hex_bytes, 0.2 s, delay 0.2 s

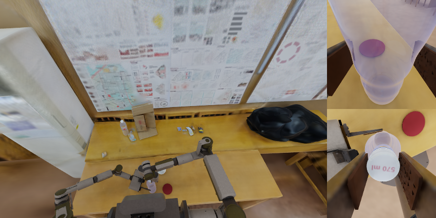R -116 1135 340, 0 100 0, 91 0 -41, 32. L -125 1287 341, 90 37 -22, -24 0 -97, 66. Camera 1404, -1 72 69, 100 1 0

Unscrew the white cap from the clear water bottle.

8047D47F784A7B07F9FFF800800800800800800000
